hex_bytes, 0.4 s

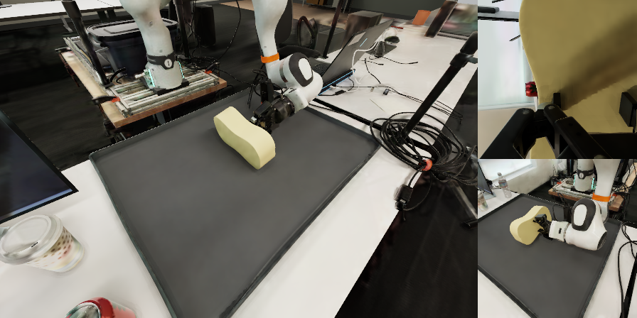R 37 401 508, -75 22 -62, 14 98 17, 60. Camera 473, 1 72 70, 100 -1 0

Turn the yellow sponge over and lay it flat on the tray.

8058107AA7F57FE7EE2AD
